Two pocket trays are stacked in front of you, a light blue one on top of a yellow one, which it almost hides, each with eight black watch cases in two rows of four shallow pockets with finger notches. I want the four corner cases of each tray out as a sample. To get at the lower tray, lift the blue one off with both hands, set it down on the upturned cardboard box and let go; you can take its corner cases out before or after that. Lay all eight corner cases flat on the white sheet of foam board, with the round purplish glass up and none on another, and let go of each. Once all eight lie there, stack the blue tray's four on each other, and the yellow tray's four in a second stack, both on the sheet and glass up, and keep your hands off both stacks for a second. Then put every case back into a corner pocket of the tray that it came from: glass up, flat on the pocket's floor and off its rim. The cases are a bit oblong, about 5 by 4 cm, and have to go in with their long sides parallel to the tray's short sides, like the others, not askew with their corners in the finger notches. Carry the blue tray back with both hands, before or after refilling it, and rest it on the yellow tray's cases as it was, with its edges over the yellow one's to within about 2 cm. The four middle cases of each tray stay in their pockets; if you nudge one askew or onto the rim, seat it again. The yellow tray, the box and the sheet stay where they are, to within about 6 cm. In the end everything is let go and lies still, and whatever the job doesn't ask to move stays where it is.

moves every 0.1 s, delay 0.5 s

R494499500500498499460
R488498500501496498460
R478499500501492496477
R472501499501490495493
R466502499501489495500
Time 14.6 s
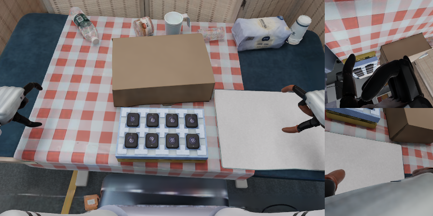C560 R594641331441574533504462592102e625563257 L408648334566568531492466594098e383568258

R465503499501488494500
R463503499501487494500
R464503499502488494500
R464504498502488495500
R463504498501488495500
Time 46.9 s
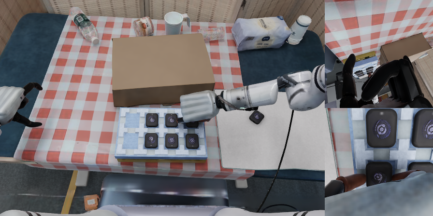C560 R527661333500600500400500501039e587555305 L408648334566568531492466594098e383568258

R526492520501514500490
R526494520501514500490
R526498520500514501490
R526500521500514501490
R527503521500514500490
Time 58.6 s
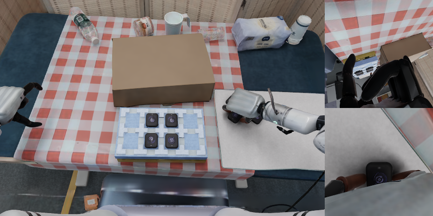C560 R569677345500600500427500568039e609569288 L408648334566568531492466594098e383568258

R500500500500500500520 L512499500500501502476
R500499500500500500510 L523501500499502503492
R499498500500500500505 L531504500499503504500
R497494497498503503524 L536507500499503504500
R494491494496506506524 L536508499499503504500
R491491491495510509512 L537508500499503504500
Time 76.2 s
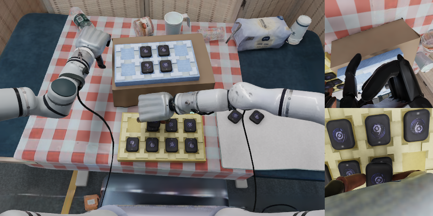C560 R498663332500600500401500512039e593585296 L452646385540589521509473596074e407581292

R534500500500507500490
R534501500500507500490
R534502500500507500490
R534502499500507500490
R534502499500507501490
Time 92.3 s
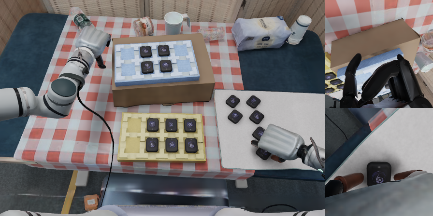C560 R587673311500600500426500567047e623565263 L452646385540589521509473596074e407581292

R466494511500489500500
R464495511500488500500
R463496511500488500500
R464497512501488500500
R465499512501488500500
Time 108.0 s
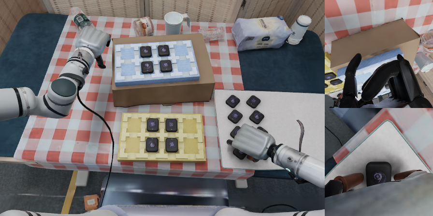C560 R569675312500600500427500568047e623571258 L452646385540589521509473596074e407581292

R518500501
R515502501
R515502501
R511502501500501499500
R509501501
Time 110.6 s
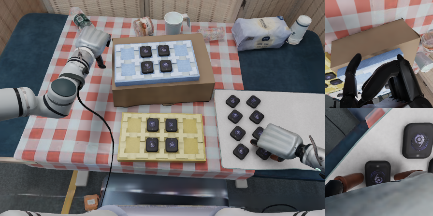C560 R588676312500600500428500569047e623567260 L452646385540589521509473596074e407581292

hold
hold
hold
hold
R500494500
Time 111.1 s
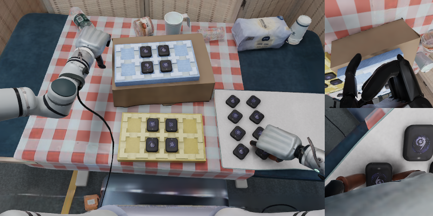C560 R588677312500600500427500569039e623568261 L452646385540589521509473596074e407581292

R499487500
R491480500
R484476500
R474485499
R472495499
R477500498
R482503499
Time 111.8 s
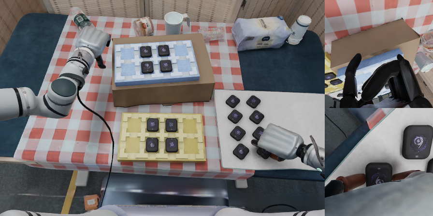C560 R588674312500600500427500568039e624566260 L452646385540589521509473596074e407581292

R485506499
R485506499499500501490
R488505499
R490504499
R494502499
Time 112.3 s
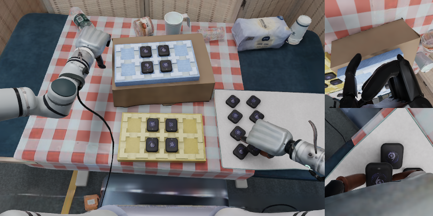C560 R577669312501600500427500568039e624563259 L452646385540589521509473596074e407581292

R496503500
R495504500
R495506500
R495506500
R497504500
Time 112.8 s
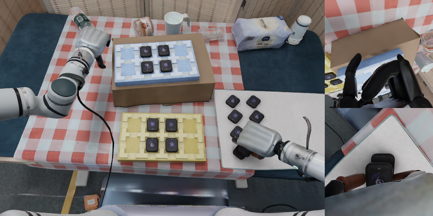C560 R571672312500600500427500568039e624567258 L452646385540589521509473596074e407581292

R499502500
hold
hold
hold
hold
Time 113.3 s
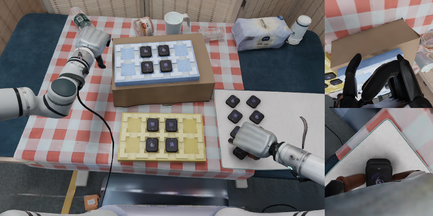C560 R569674312500600500427500568039e624570258 L452646385540589521509473596074e407581292

R500500500500500500520
R500500500500500500520
R500499500500500500509
R500498500
R500493500
R500488501
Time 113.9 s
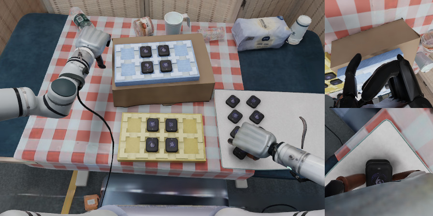C560 R569674312500600500427500568039e623570258 L452646385540589521509473596074e407581292

R499484509
R499482516
R498487525501499500500
R499494526
R500498520
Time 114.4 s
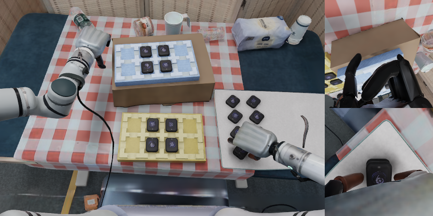C560 R569672312500600500427500568047e624569258 L452646385540589521509473596074e407581292

R500503515
R499506512
R499506510500498500500
R499505508
R500504507
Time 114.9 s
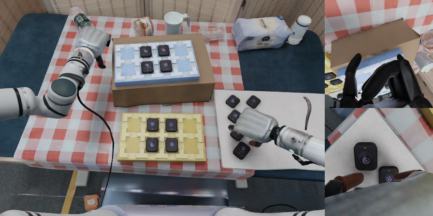C560 R569667321500600500427500568047e623564263 L452646385540589521509473596074e407581292

R499505504
R499506502
R499507501
R499507502
R499504501
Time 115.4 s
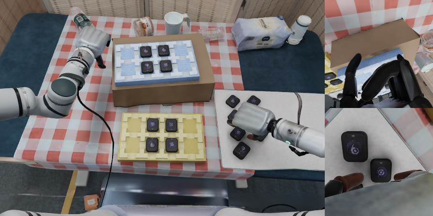C560 R569669327499600500426500568047e621566268 L452646385540589521509473596074e407581292

hold
hold
hold
R499504500
R499507500
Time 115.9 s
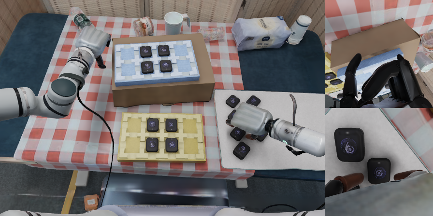C560 R569672328500600500426500567047e620568270 L452646385540589521509473596074e407581292

R499508500
R499507500
R499505500
R500505500
R500506500
R500504499500500500470
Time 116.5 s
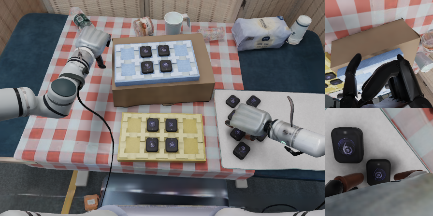C560 R569674328500600500426500567047e620570270 L452646385540589521509473596074e407581292

R499501499500500500470
R500500500500500500485
R499500500500500500486
R499500500500500500486
hold
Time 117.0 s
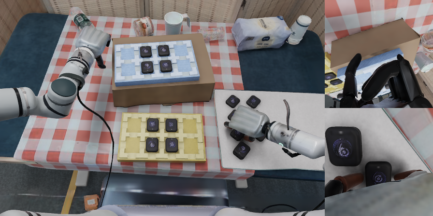C560 R569677328500600500426500567043e619572270 L452646385540589521509473596074e407581292

R500494500
R500489500
R501480499
R501475497
R501473491
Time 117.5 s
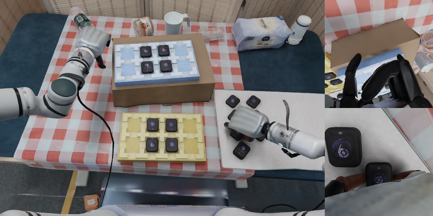C560 R569677328500600500426500567039e619572270 L452646385540589521509473596074e407581292

R502475485
R502488477
R502500476
R501504480499502500490
R500506486
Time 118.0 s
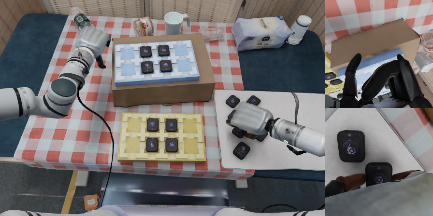C560 R568669327500600500426500567039e621566268 L452646385540589521509473596074e407581292

R499508489
R500508490
R501507492
R501506494
R501506495
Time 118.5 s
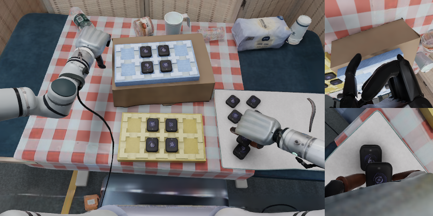C560 R569665318500600500426500568039e624562261 L452646385540589521509473596074e407581292

R501507496
R501507496
R501507496
R501504498
hold
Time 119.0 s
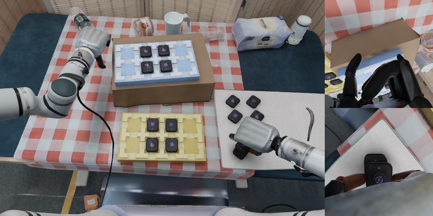C560 R568668314500600500427500568039e624565258 L452646385540589521509473596074e407581292

hold
hold
R501500500501500500520
R500500500501500500520
R500500499500500500509
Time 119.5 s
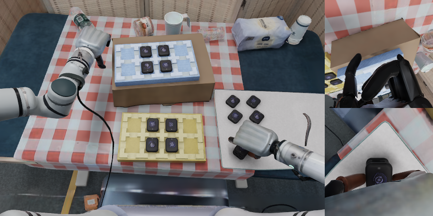C560 R568671312500600499427500568039e624568257 L452646385540589521509473596074e407581292

R500499499
R501493500
R502488501
R508485508
R514484514
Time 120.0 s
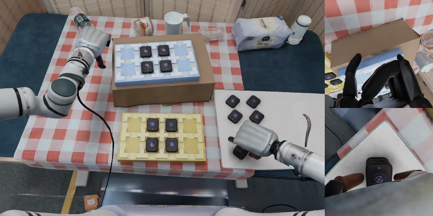C560 R569671312500600500427500568047e624567257 L452646385540589521509473596074e407581292

R521491520501500499500
R525499522
R525505521501500498500
R521507519
R514506513
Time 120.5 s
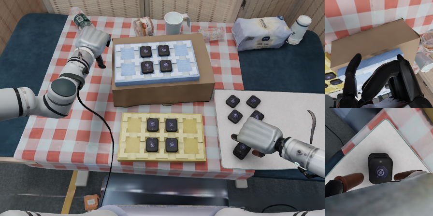C560 R571666314499600499427500569047e624563258 L452646385540589521509473596074e407581292

R510505510501500500500
R509506508
R508506508
R506505507
R504504505
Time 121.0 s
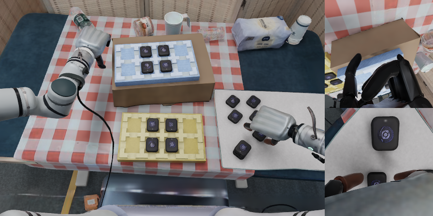C560 R582667323500600499428500570047e623560265 L452646385540589521509473596074e407581292

R502502502
R502502502
R502504503
R503505503
R502505503
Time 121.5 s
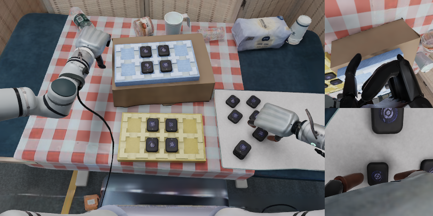C560 R587670326500600500429500570047e622563268 L452646385540589521509473596074e407581292

R501503502
hold
hold
hold
hold
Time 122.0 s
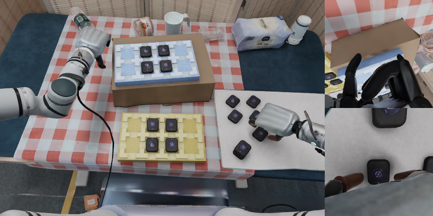C560 R588672328500600500429500570047e621564269 L452646385540589521509473596074e407581292

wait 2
R500504500
R500507500
R500508500
R500507500
R501506500
R501505500
R501506500
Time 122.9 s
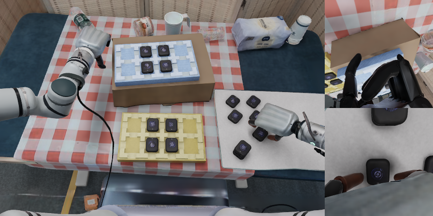C560 R588673328500600500428500570047e621566270 L452646385540589521509473596074e407581292

R500504499500499500470
R500502499500499500470
R500501500500500500485
R499500500500500500485
R500500500500500500485
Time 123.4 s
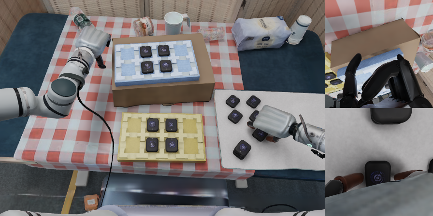C560 R588676328500600500428500570047e620569270 L452646385540589521509473596074e407581292

hold
R499494500
R498489499
R495483497
R491479493
R486479488
R484480485
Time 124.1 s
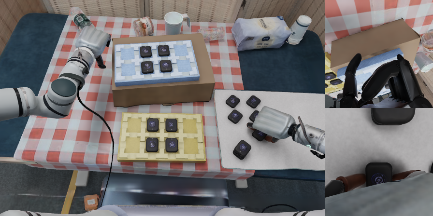C560 R588677328500600500428500569039e620569270 L452646385540589521509473596074e407581292

R481483482
R480485481499500501490
R479490481
R481494484
R486497487
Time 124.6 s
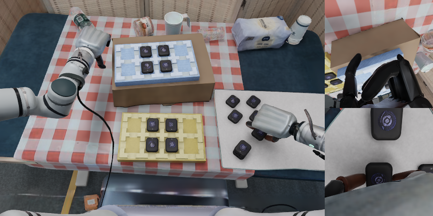C560 R583668324500600500427500569039e622562267 L452646385540589521509473596074e407581292

R489502490500500500490
R491506492
R492507492
R494505495
R495504496
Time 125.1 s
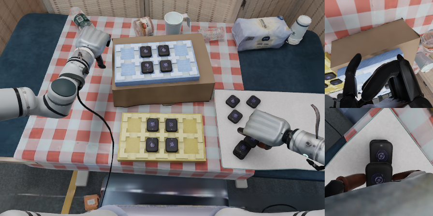C560 R573663316500600500427500568039e624558260 L452646385540589521509473596074e407581292

R497504498
R498506499
R500507499
R500507499
R501504499
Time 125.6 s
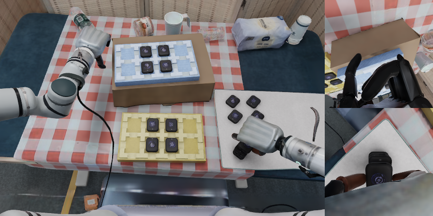C560 R569665313501600500426500568039e624562257 L452646385540589521509473596074e407581292

hold
hold
hold
R501500500500500500520
R501500500500500500520
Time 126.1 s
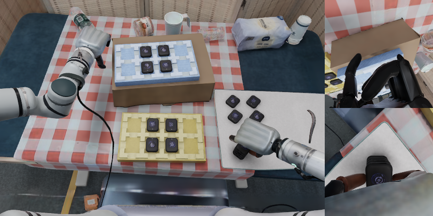C560 R568668312500600500427500568039e624565257 L452646385540589521509473596074e407581292

R501499500500500500509
R500498500
R500493501
R500487502
R503482510
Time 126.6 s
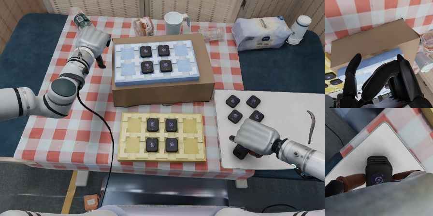C560 R568668312500600500427500568043e624565257 L452646385540589521509473596074e407581292

R505480517
R508484526
R510490531
R513496534
R513500533
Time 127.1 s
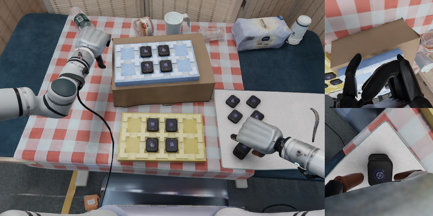C560 R569665313500600500427500568047e624562258 L452646385540589521509473596074e407581292

R512503532
R511506532501500499500
R511508532
R510508531
R510509531
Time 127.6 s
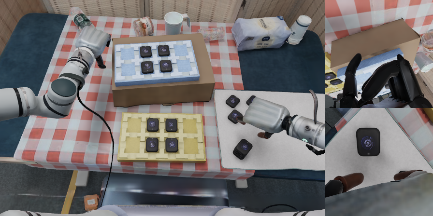C560 R575659326499600499427500569047e622555267 L452646385540589521509473596074e407581292

R511510531
R510511529
R508511525
R505508518
R504507515
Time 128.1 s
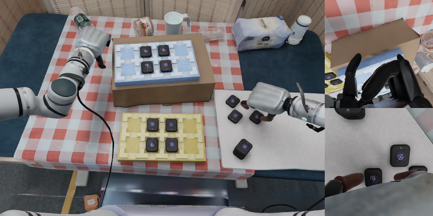C560 R581663342500600500428500569047e618558277 L452646385540589521509473596074e407581292

R504506513
R503506511500500500500
R502505509
R501504508
R500502504
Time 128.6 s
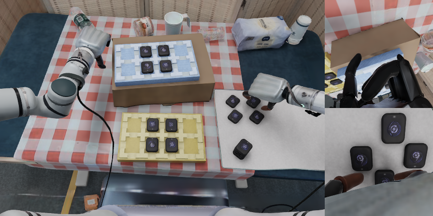C560 R586668354500600500428500569047e612566285 L452646385540589521509473596074e407581292

R499502503
R500504504
R500505505
R500505505
R499503503
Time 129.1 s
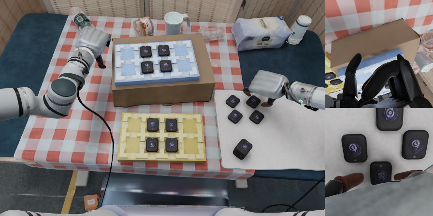C560 R588670359500600500428500569047e609571288 L452646385540589521509473596074e407581292

hold
hold
hold
hold
hold
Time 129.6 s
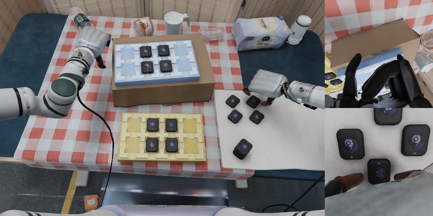C560 R589672361500600500428500569047e607574289 L452646385540589521509473596074e407581292

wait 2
R500504500
R500507500
R500508500
R501508499
R502506499
R501506499
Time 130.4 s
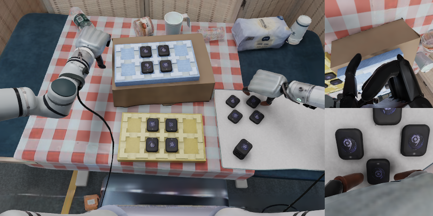C560 R589672361500600500428500569047e606575289 L452646385540589521509473596074e407581292

R501506500
R501505499500501500470
R502503499500501500470
R501501499500501500486
R501500499500500500486
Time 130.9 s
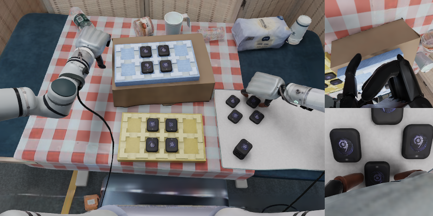C560 R589676361500600500428500569047e605579289 L452646385540589521509473596074e407581292

R501500499500500500486
hold
hold
hold
hold
